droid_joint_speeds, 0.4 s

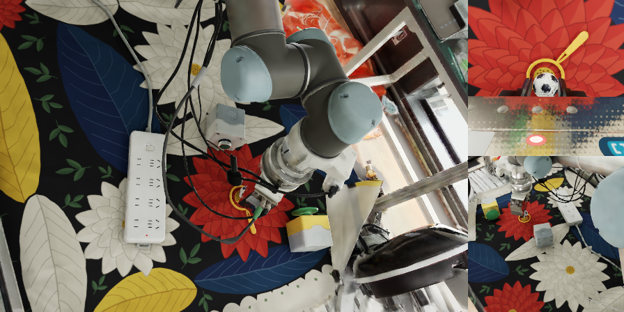R joints -5 -60 78 -110 -90 -40, 682 55 39, 0 0 -100, 59 -81 0, 33. Camera 799 -376 760, -24 50 -83, 39 83 39

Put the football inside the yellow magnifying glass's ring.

[0.00, 0.02, 0.04, -0.07, 0.00, 0.00, 0.57]
